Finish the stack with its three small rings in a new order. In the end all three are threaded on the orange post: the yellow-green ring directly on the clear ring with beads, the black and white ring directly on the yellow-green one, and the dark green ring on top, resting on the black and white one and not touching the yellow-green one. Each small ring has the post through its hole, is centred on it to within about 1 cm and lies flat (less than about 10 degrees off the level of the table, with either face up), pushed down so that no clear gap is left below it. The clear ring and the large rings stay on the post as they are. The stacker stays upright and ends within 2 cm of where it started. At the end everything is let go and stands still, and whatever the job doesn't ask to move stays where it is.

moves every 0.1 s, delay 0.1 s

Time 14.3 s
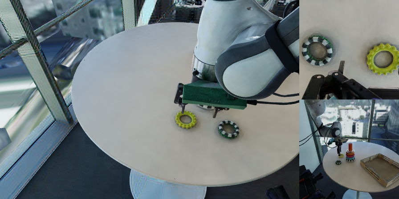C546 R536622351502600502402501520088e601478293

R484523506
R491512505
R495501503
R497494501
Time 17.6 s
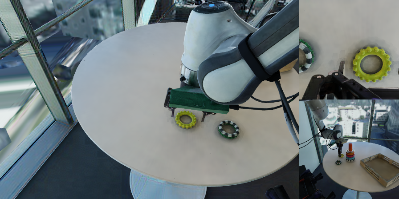C546 R531628353500600500402500521088e597484297

R496518507
R495514507
R496507506
R496502506
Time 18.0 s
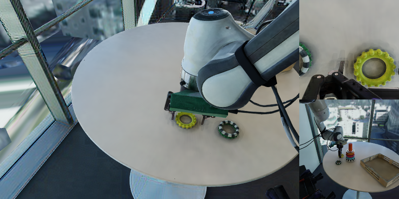C546 R531631353500600499402500521088e596486298

R496501506
R497502505
R497502504
R498503504
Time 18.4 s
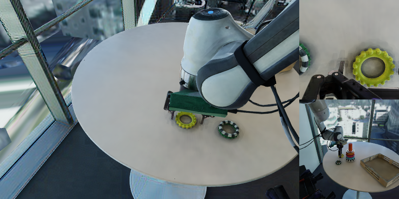C546 R530631353499600500402500521088e596486298

R498503504
R498503504
R498503504
R498503504
R499503503
R500503502
R501502501
